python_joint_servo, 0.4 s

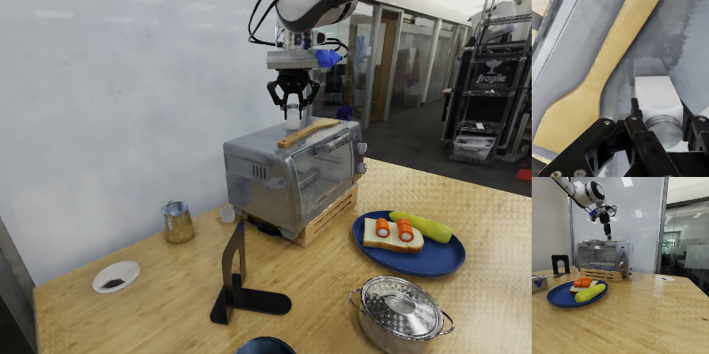R joints 5 37 -7 -61 -5 107 50, 773 -26 286, 13 -16 -98, 76 65 -1, 35. Camera 307 530 422, 66 -63 -41, -70 -71 -3
arm.servo_j([0.091, 0.642, -0.123, -1.064, -0.087, 1.859, 0.878])
arm.gripper.move(0.035)

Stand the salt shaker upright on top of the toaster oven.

arm.servo_j([0.092, 0.635, -0.124, -1.076, -0.088, 1.873, 0.871])
arm.gripper.move(0.000)
